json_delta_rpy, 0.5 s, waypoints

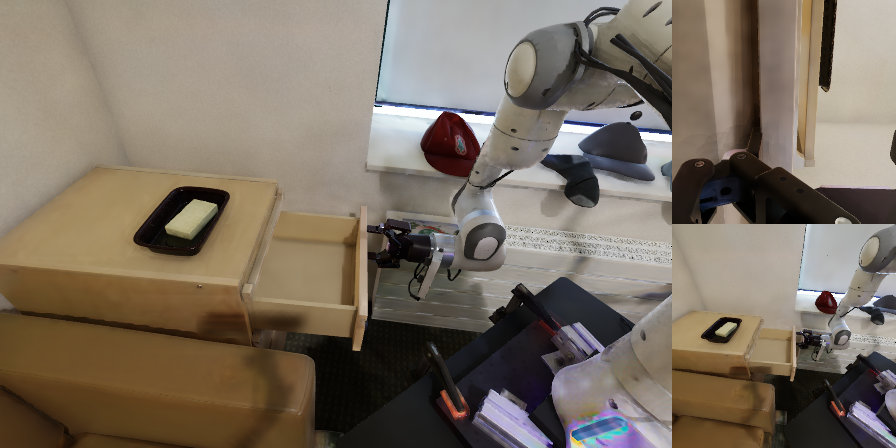R 525 -3 -42, 60 80 2, -1 -2 100, 90. Camera 76 408 525, 62 -44 -65, -54 -84 6

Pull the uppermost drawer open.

{"arm": {"position": {"x": -8.8, "y": -6.5, "z": -13.8}, "rotation": {"roll": -1.1, "pitch": 0.8, "yaw": 0.1}}}
